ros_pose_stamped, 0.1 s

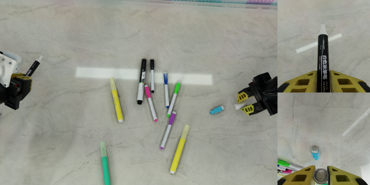R 387 -274 59, -7 44 -89, -90 -41 -13, 14. L 422 319 92, 68 -29 -67, -39 -92 0, 14. Camera 149 3 755, 35 1 -94, 4 -100 0
right_pose: {position: {x: 0.3868, y: -0.2743, z: 0.0587}, orientation: {x: -0.826, y: 0.514, z: 0.153, w: 0.173}}
right_gripper: {position: 0.0139}
left_pose: {position: {x: 0.4222, y: 0.3191, z: 0.0919}, orientation: {x: 0.897, y: -0.181, z: 0.395, w: 0.082}}
left_gripper: {position: 0.0141}

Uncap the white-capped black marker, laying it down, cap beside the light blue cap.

right_pose: {position: {x: 0.3867, y: -0.2847, z: 0.0358}, orientation: {x: -0.830, y: 0.510, z: 0.150, w: 0.169}}
right_gripper: {position: 0.0000}
left_pose: {position: {x: 0.4371, y: 0.3638, z: 0.0813}, orientation: {x: 0.905, y: -0.126, z: 0.403, w: 0.061}}
left_gripper: {position: 0.0000}
